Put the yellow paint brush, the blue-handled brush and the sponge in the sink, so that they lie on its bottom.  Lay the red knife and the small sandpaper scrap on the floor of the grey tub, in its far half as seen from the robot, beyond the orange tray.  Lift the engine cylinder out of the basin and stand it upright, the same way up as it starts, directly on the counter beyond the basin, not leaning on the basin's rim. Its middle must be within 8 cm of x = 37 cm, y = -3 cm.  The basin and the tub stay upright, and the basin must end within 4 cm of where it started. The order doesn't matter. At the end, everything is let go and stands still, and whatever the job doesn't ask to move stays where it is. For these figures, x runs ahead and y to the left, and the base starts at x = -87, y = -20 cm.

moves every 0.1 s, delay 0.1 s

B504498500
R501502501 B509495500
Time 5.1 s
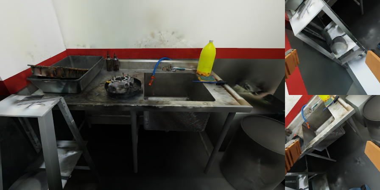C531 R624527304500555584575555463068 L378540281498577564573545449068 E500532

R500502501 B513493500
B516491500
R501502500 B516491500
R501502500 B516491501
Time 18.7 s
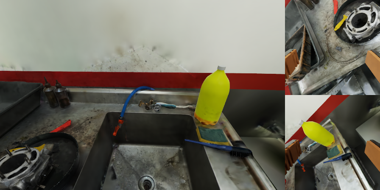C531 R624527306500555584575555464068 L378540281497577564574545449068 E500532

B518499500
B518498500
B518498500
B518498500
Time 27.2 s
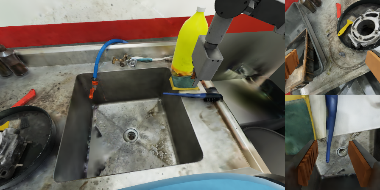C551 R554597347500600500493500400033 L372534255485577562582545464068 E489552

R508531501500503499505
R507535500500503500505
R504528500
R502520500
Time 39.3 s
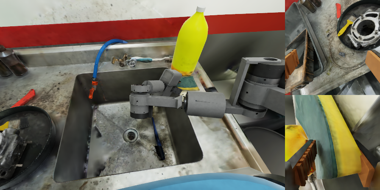C551 R546620365560555558460583462035 L373534255485577562582545464068 E489552

R500500500500500500494
R500500500500500500504
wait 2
R497489498
R495477495
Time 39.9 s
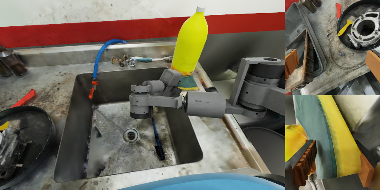C551 R546619365560555557460583462034 L373534255485577562582545464068 E489552

R494470495
R493467495500500500504
R490464491499500502500
R486461488498500504504
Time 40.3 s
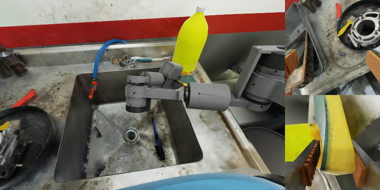C551 R542605362560557556458582461026 L373534255485577562582545464068 E489552

R475461480495502512500
R465463472491503518504
R460479469489503522500
R457495467488504525504
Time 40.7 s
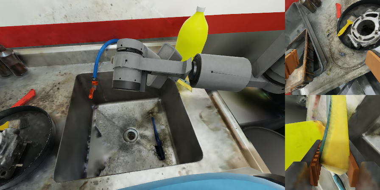C551 R531592352548574548441567455019 L373534255485577562582545464068 E489552

R459510466487504525500
R460520467487504525504
R462529469486504524500
R463535470486505523500
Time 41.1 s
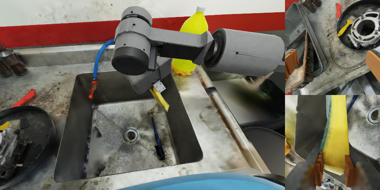C551 R512599338517594529419530450015 L373534255485577562582545464068 E489552

R465539471486505522500
R467541473487504521500
R468544474487504521500
R469545474487504520500
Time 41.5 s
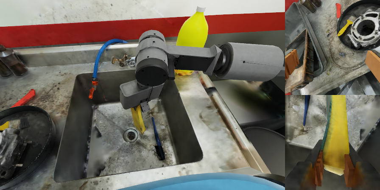C551 R494618324481598506412486455015 L372534255485577562582545464068 E489552

R470546475488505519500
R471547476488505518500
R472547477487504518500
R472548477487504518500
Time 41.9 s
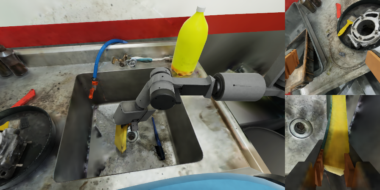C551 R482636314457590493417457466015 L372534255485577562582545464068 E489552

R473549478487505516500
R473549479488504515500
R479542485492503510500
R484536490495502505500
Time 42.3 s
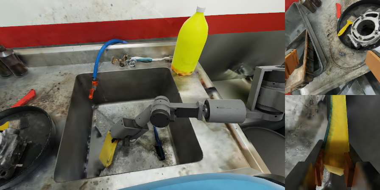C551 R470656307436575482428434480015 L372534255485577562582545464068 E489552

R486529494498500503500
R489524495
R492518497
R494513498
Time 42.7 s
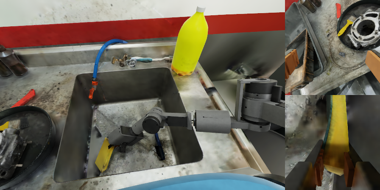C551 R465668305433572481430430482015 L372534255485577562582545464068 E489552

R497506499
hold
hold
hold
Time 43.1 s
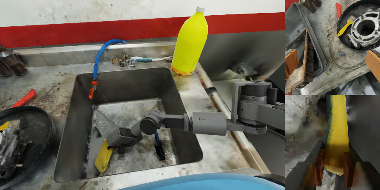C551 R464671304433572480430430482015 L372534255485577562582545464068 E489552

R501506499500500499540
R502512499499500499540
R501515499500500500528
R500517499500501500514
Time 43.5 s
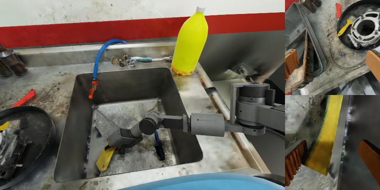C551 R464674304434572480430431482060 L372534255485577562582545464068 E489552

R500518499
R500518499
R510511503500500497500
R520503506500499495500
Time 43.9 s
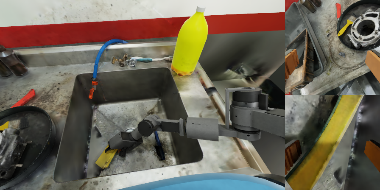C551 R466681304434573480429432483068 L373534255485577562582545464068 E489552

R526498509501499494500
R528494510501500494500
R534484511503498493500
R538474510504497492500
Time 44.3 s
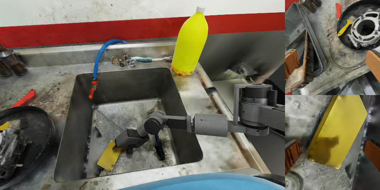C551 R478678307442579480423439481068 L372534255485577562582545464068 E489552

R539461509505496492500
R539452507506495491500
R538449506507494491500
R535447505507494491500
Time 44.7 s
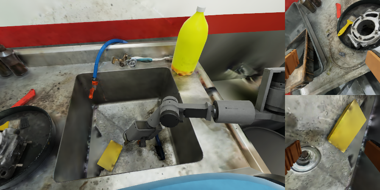C551 R493661309453587483418450472068 L372534255485577562582545464068 E489552

R533446503506494490500
R532444502506493490500
R531444502506493490500
R530443502507494490500
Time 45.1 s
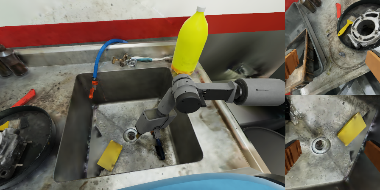C551 R507638309469594487415466460068 L372534255485577562582545464068 E489552

R529443501507494490500
R528443501506493490500
R528442500506493490500
R528442500506493490500
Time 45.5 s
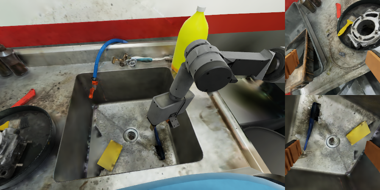C551 R520613309485599493415484449068 L372534255485577562582545464068 E489552

R524448500505493491500
R521454500504495492500
R514469500503497495500
R508482500502498497500
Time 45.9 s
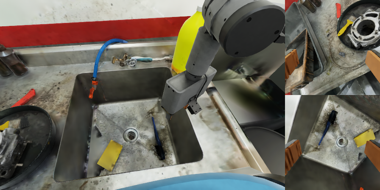C551 R530592309498600499419498441068 L372534255485577562582545464068 E489552

R503492500
hold
hold
hold
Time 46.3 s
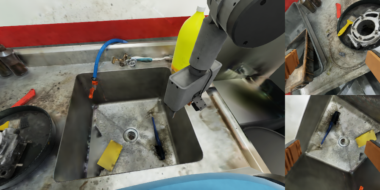C551 R532589309500600500420500440068 L372534255485577562582545464068 E492551

E735471
E735471
E687490
E617499
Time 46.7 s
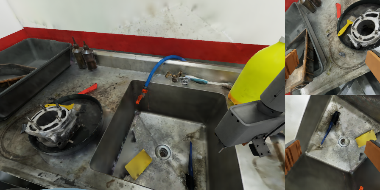C545 R560592289500600500403500477068 L393536303511577563561545435068 E515546

E546499
E508500
hold
hold
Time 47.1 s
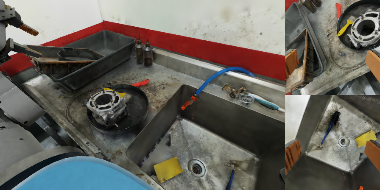C544 R574591262500600500402500518068 L426535342536577553530545416068 E535546

L500512506497502504500
L500524512495503507500
L499538518491505511500
L498549523488506514500
L498555524487506514500
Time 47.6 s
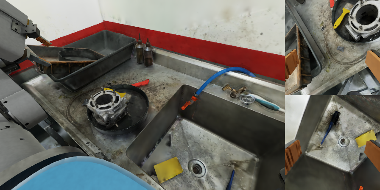C544 R574591262500600500402500518068 L426551349525588541515538409068 E536546

L497556523487506514500
L496556522486505514494
L496557520486504514494
L495558519487503513500
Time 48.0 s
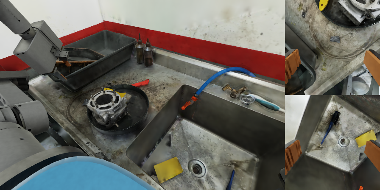C544 R574591262500600500402500518068 L425572358510597523501523403064 E536546

L495557519487503513500
L496550516488503512500
L497544513490502510500
L498529508494501506500
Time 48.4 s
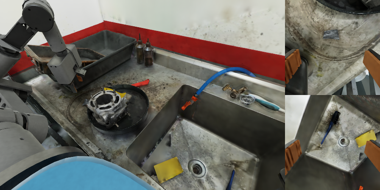C544 R574591262500600500402500518068 L423595366493600505494505400064 E536546

L498516504496501503500
L499507502
hold
hold
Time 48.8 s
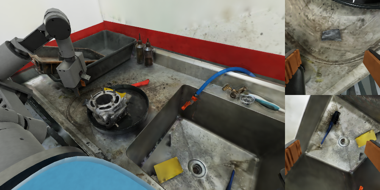C544 R574591262500600500402500518068 L423602368489599500493499400064 E536546

hold
L500512501
L499524502
L497530501501500501500
L496533500
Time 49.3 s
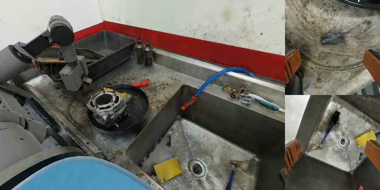C544 R574591262500600500402500518068 L423608368489599501493500400064 E536546

L496527500
L496521499
L498515500
L498511500
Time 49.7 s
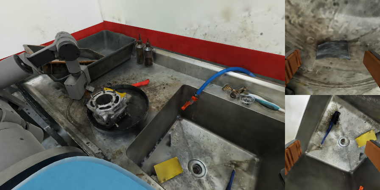C544 R574591262500600500402500518068 L421619368488599501493501400064 E536546

L499506500
hold
hold
hold
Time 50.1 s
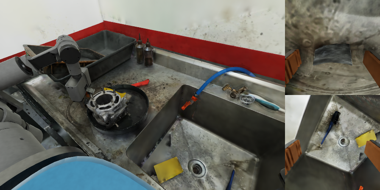C544 R574591262500600500402500518068 L421621368488599501493500400064 E536546

L500501500
L500502500
hold
L500502500
L499503500
L499502500
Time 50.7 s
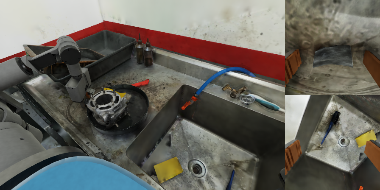C544 R574591262500600500402500518068 L421622368488599501493500400064 E536546

L500502500
L500502500
hold
L500502500
